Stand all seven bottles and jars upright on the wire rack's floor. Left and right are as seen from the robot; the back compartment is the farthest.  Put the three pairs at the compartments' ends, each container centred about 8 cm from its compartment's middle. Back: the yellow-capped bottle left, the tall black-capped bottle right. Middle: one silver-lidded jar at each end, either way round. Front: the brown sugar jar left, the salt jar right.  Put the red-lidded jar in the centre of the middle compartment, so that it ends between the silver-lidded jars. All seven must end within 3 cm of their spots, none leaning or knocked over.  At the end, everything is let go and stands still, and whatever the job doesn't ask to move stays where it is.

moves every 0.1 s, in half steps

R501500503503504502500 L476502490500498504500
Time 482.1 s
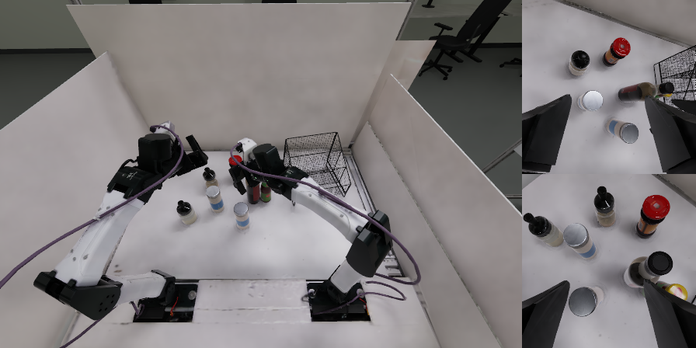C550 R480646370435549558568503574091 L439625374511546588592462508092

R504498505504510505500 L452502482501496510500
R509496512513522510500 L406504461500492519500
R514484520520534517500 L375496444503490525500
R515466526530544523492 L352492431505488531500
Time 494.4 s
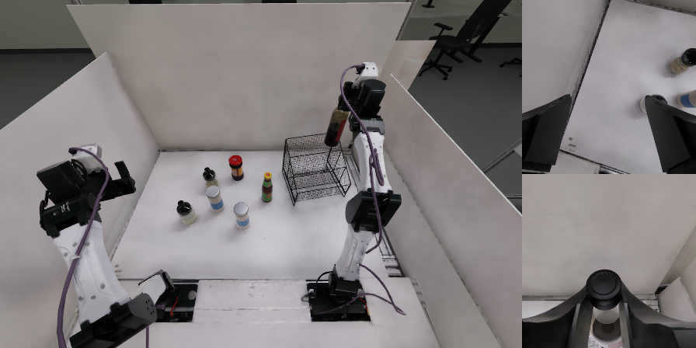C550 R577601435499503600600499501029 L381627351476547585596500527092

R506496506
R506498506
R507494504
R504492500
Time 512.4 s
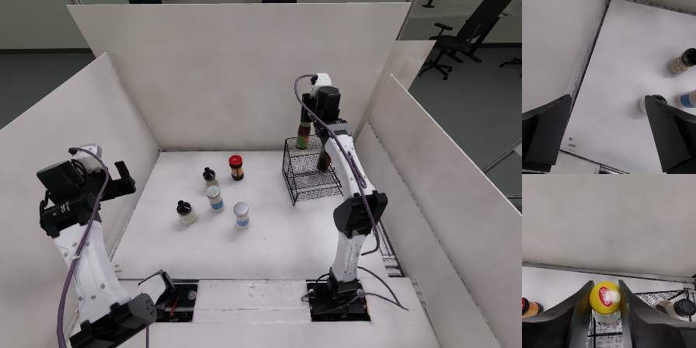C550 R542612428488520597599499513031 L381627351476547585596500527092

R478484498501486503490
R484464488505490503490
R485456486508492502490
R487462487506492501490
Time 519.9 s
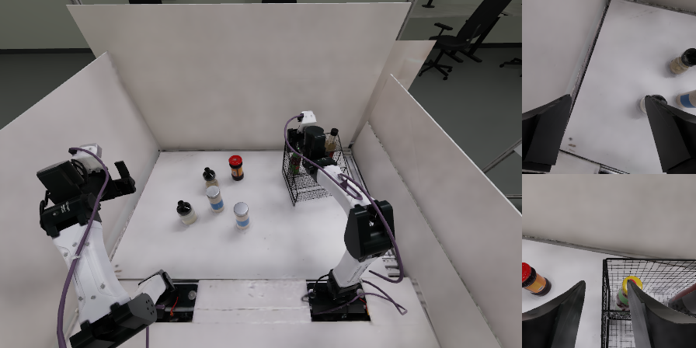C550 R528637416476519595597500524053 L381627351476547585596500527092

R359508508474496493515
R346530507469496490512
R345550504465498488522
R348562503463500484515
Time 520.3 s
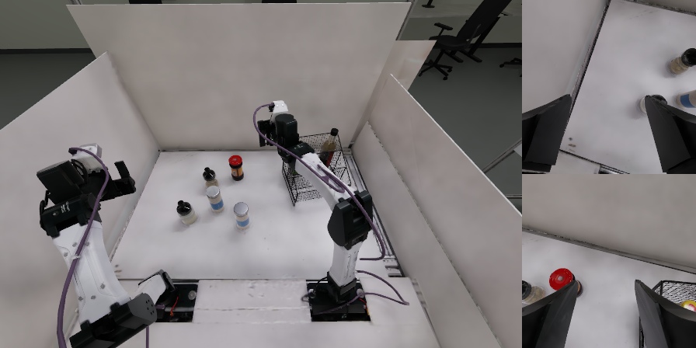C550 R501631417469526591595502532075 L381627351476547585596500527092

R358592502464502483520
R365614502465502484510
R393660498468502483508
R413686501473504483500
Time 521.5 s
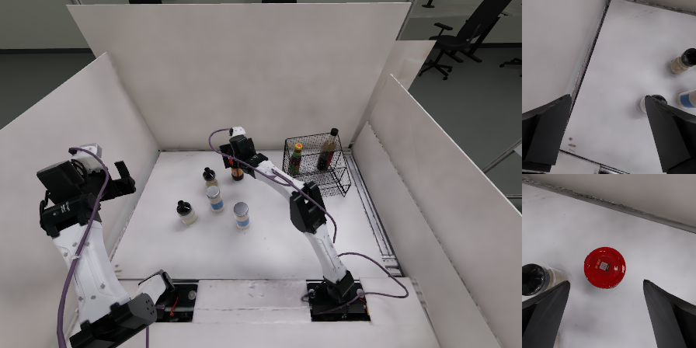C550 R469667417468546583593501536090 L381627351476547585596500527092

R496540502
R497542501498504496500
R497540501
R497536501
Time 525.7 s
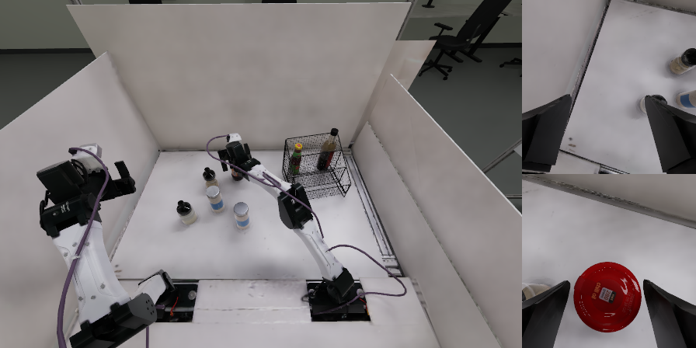C550 R464682426470547583594500535090 L381627351476547585596500527092

R500494500500500500460
R500494500500500500460
R500496500500500500460
R500496500499500502460
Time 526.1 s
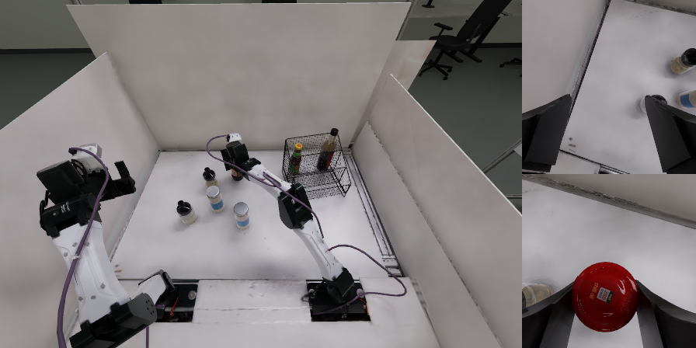C550 R464682426470548583594499535065 L381627351476547585596500527092

R500496500499500502460
R500496500500500500460
R499472497
R503448495
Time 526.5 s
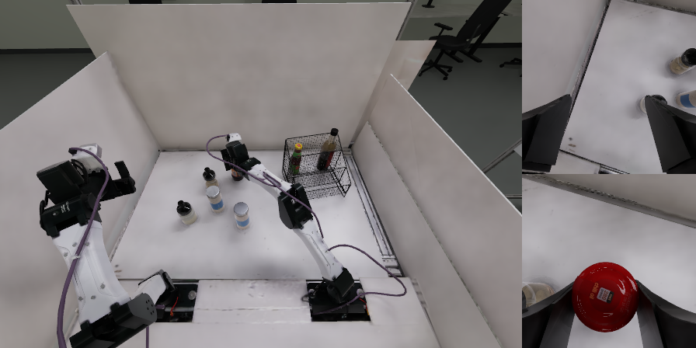C550 R464682425470549582594499535065 L381627351476547585596500527092

R516418482
R525386471504502505490
R524374468509502508490
R528362466509502508490
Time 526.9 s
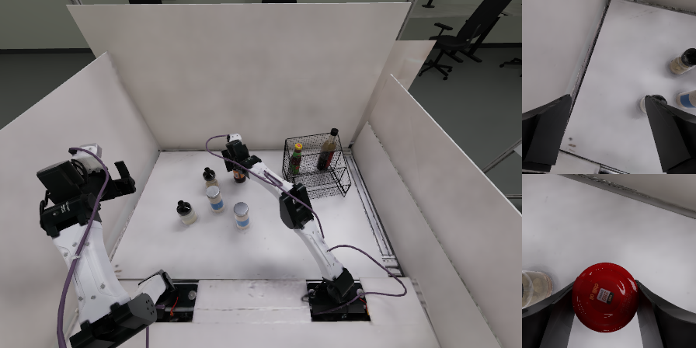C550 R467682421473556578593496535065 L381627351476547585596500527092

R518364478514502511490
R507364493520502517490
R501362503525502520490
R498362503527502521490
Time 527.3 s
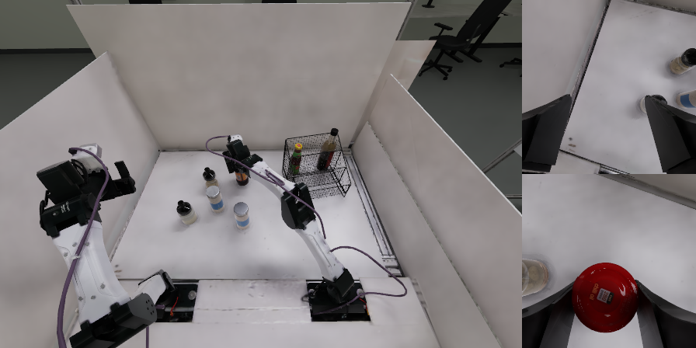C550 R469682419474560576593495536065 L381627351476547585596500527092

R497362505527502521490
R497362505527502521490
R495362509527502521490
R494370510527502521490
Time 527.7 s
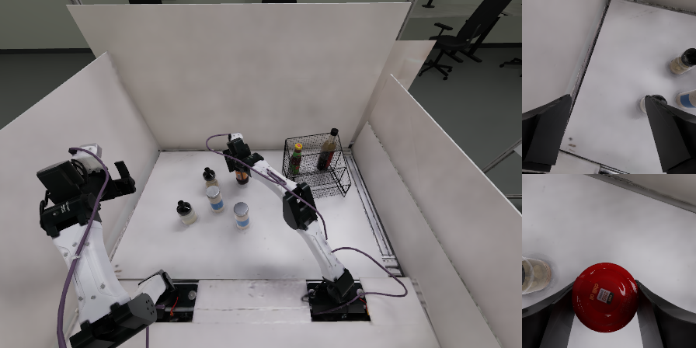C550 R469679418474559577593495536065 L381627351476547585596500527092

R493390512524502519490
R494418510518502516490
R495456509511502509490
R496490507505502503490
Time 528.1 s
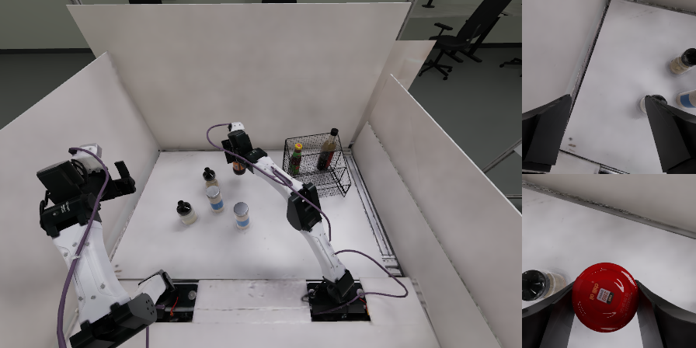C550 R469663420469547583594500535065 L381627351476547585596500527092

R498514503
R499520502
R497518501
R497520501
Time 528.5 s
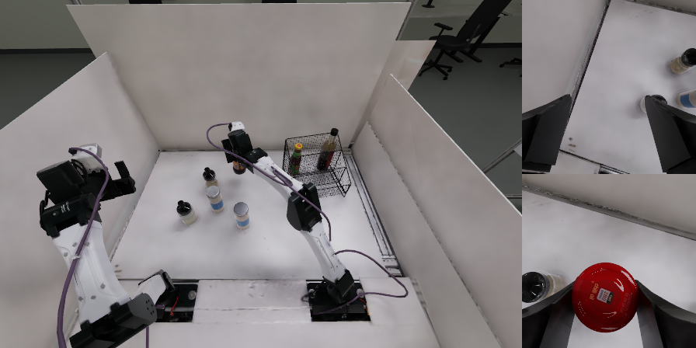C550 R469663420470547583594500534065 L381627351476547585596500527092

R497518501
R497518501
R497518501
R497518501
R497518501
R513500498
R529480494497502498490
R560444490497504498490
R591402485498506499490
R618358476499508502490
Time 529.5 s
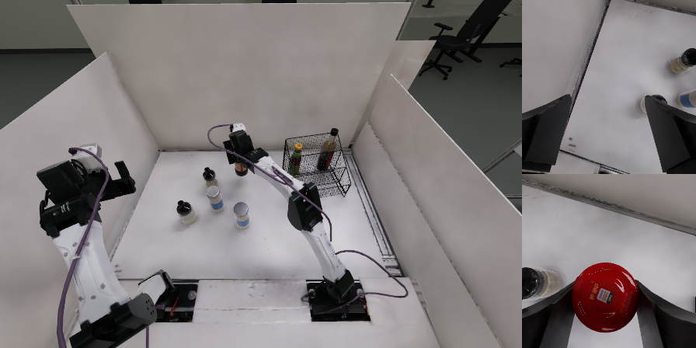C550 R473664419472550582594498533065 L381627351476547585596500527092

R639316472502508504490
R649298467506508506490
R648302461507506504490
R651332452505504503490
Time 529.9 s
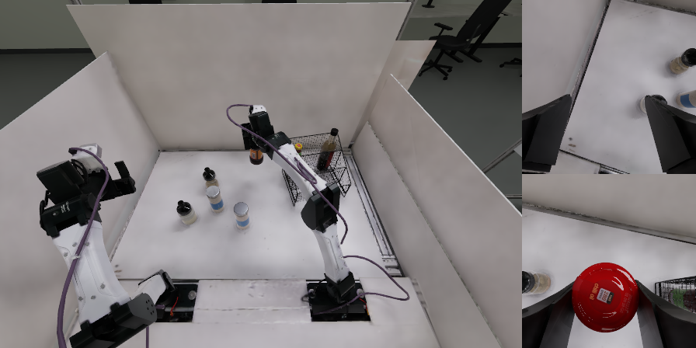C550 R493641419478547585597500525065 L381627351476547585596500527092

R656366445500504500490
R666406440497504498490
R672438441494504494490
R673464444493504493490
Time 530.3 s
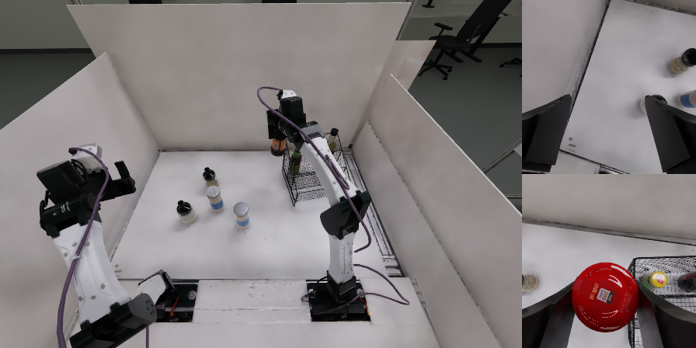C550 R519626414484546587599501517065 L381627351476547585596500527092

R668470448494502494490
R660472453497500498490
R656474452498498499490
R634496465498496499490
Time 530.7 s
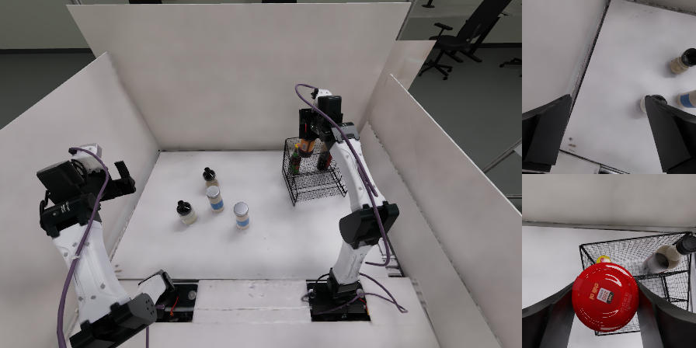C550 R548623410493548587600501508065 L381627351476547585596500527092

R612520477500494500490
R568556500500490500490
R534578521503488499490
R504564528506484501490
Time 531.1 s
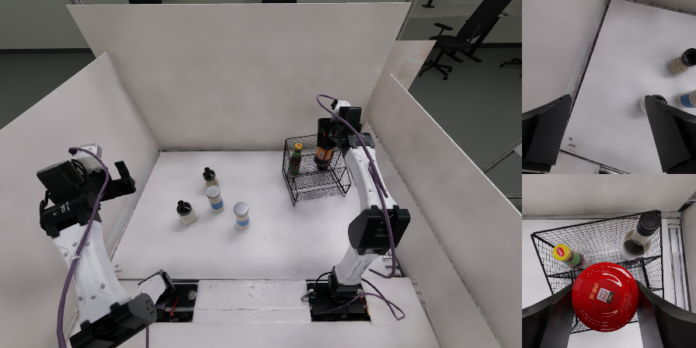C550 R563636409497553585600500503065 L381627351476547585596500527092

R492538528511484502490
R492496521515486502490
R493476519516488500490
R495476511512490500490
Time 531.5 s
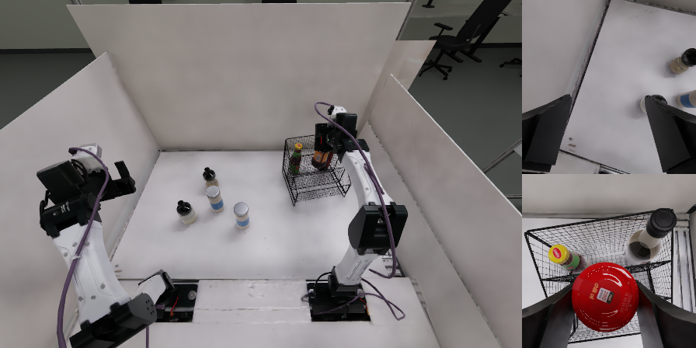C550 R562640412494550586600501506065 L381627351476547585596500527092

R497484505507492500490
R497488501504492500490
R497488501504492500490
R497488501504492500490
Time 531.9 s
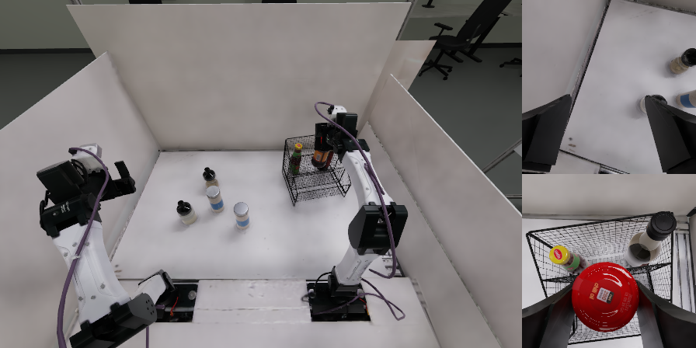C550 R562640412493550586600501507065 L381627351476547585596500527092

R497488501504494500490
R497488501504496500490
R497488501
R497488501
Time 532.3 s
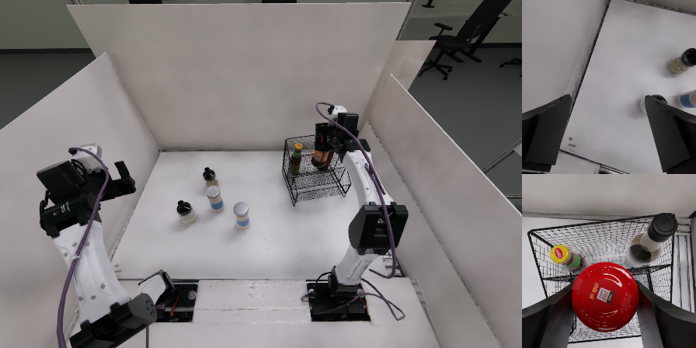C550 R562640412491550586600501510065 L381627351476547585596500527092

R497490501
R497490501
R497490501
R500492500
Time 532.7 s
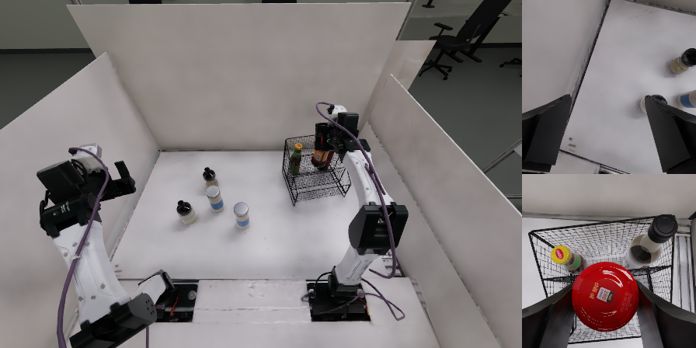C550 R562639412491549587600501510065 L381627351476547585596500527092

R500492500
R500492500
R500492500
R500492500
R500494500
R500496500
hold
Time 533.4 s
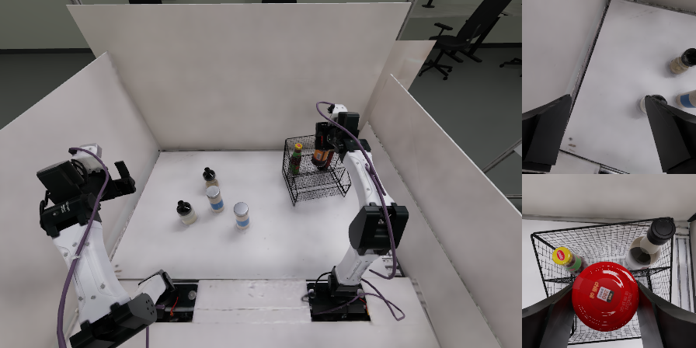C550 R562638412491548587600500510065 L381627351476547585596500527092

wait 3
R500514500
R498524499
R498542499
R500556500
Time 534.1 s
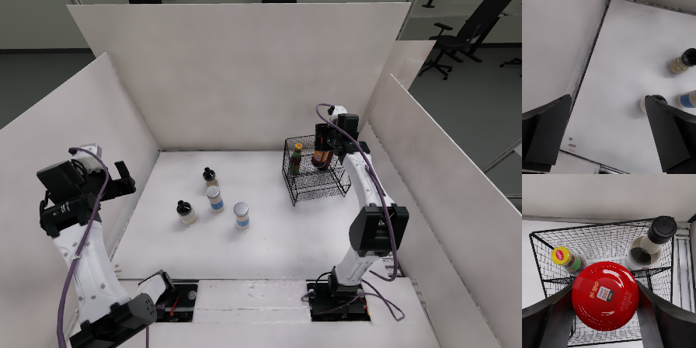C550 R562640412491547588600500510065 L381627351476547585596500527092

R503574499
R502584497
R503592495
R501592494
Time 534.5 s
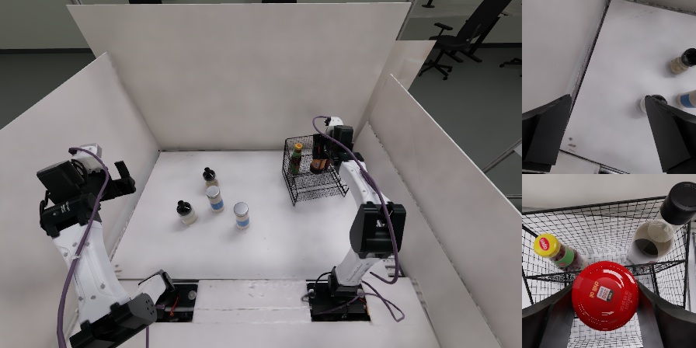C550 R562651412491547588600500510065 L381627351476547585596500527092

R502580497
R499568497
R502556497
R502552497
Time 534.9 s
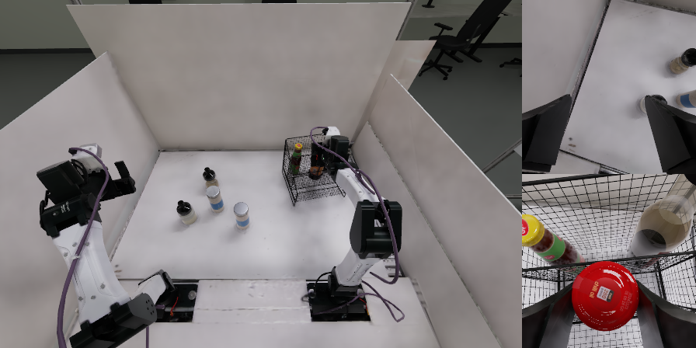C550 R562662411491546588600500510065 L381627351476547585596500527092

R502550497
R500544496
R500544496493500500490
R501548494491500499490
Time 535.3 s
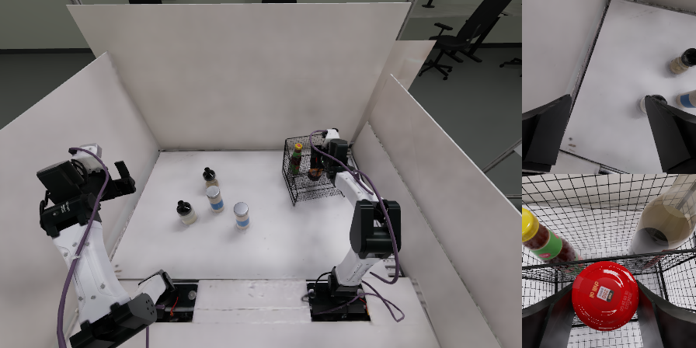C550 R562664411491544589600500510065 L381627351476547585596500527092

R501550494490500501490
R500552496490500501490
R500554496490500501490
R500556496490500501490
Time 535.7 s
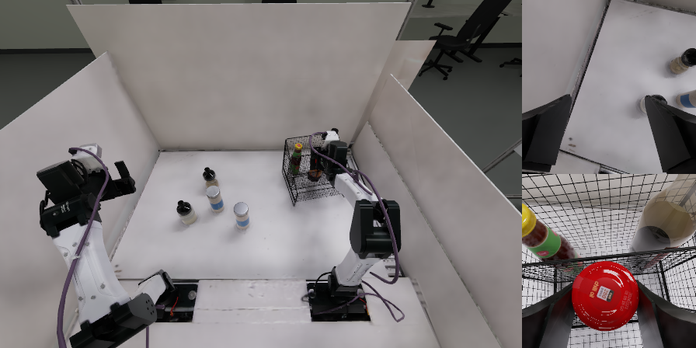C550 R562666411491543590599500510065 L381627351476547585596500527092

R500552496488500500490
R500548496488502500490
R500546496488502500490
R502546497488502500490
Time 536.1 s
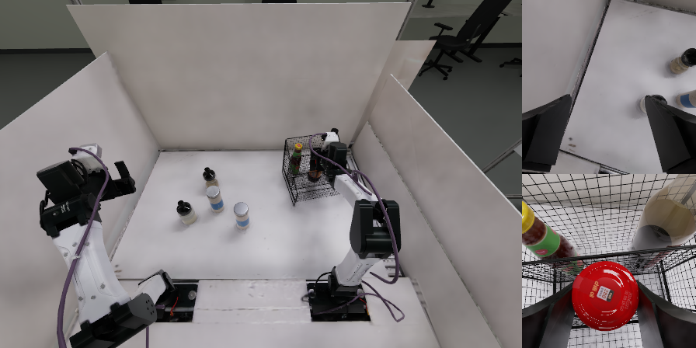C550 R562667411491543590599500510065 L381627351476547585596500527092

R504544498488502500490
R504544498488502500490
R502544497488502500490
R502542497488502500490
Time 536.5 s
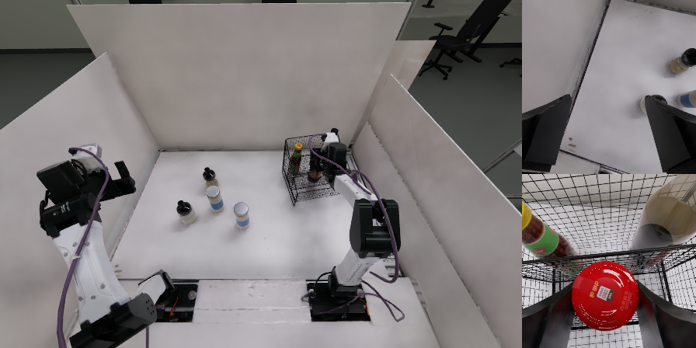C550 R562669411491544589599500510065 L381627351476547585596500527092

R502536497488502500490
R503522495491502499490
R501508494
R501504494
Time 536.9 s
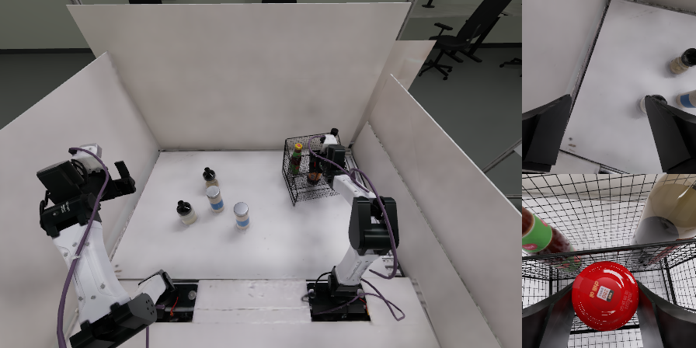C550 R562672411491546588599500510065 L381627351476547585596500527092

R501504494
R501504494
R501504494
R501504494
R501504494
R501504494
R501504494
R501504494
R501504494
R500504496497500501514
R500504496497500501510
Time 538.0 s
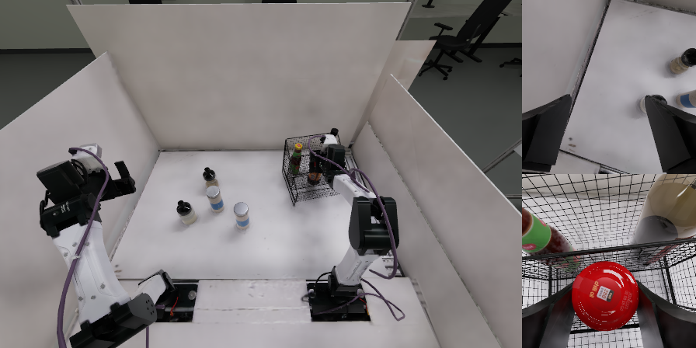C550 R562672411492547588600500509070 L381627351476547585596500527092

R500504496497500501509
R499504497
R497506498
R497506498
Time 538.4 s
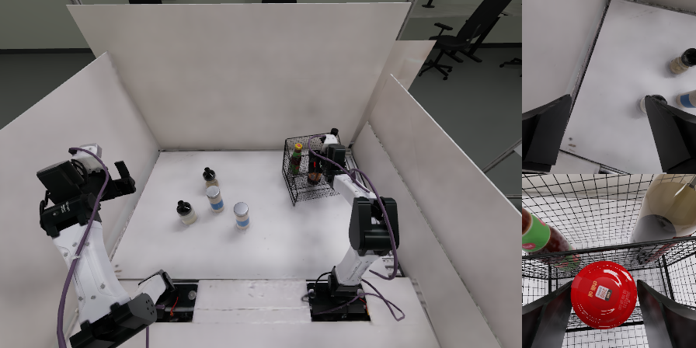C550 R562672411492547588600500509075 L381627351476547585596500527092

R498482492
R499460483
R495428466
R493404454
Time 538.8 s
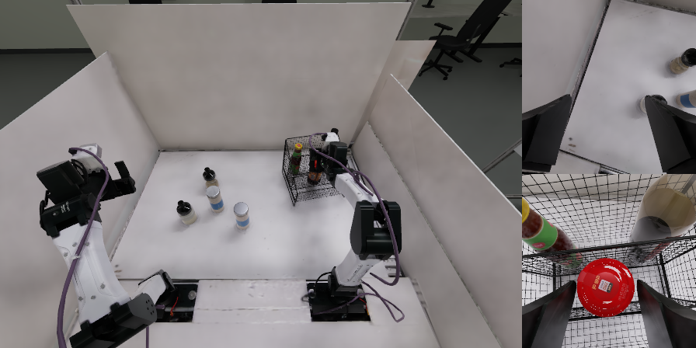C550 R562665408492547588600500509075 L381627351476547585596500527092

R463416438500494500500
R433444429497492501500
R397480416493488500500
R376506408488488500500
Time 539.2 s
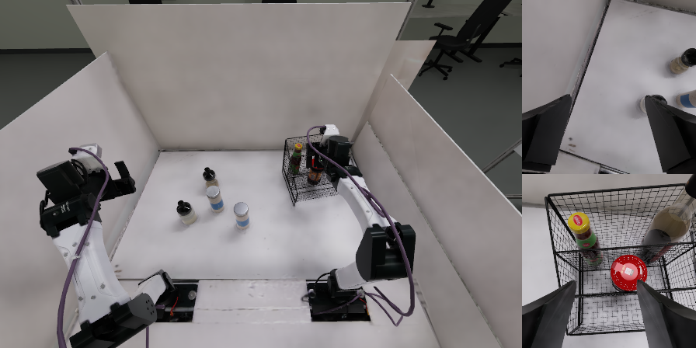C550 R551648398487541590599500515075 L381627351476547585596500527092

R374532399484490500500
R378544397485494498500
R385556401485496498505
R387562405486498496505
